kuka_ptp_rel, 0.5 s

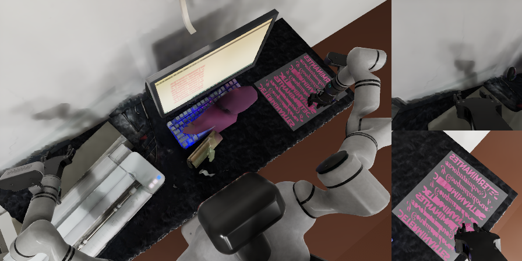R joints 8 77 -56 -55 -140 -98 184, 184 -585 26, 0 0 -100, -74 -67 0, 31. L joints -24 -106 53 92 137 77 -151, 512 330 170, 78 -20 -60, -27 -96 -3, 64. Camera 127 49 934, 25 -17 -95, -55 -83 0

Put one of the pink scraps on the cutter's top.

R: PTP_REL {A1 0.35, A2 0.54, A3 -0.39, A4 1.75, A5 -0.42, A6 1.73, A7 -0.63}
R: GRIP(29.9)
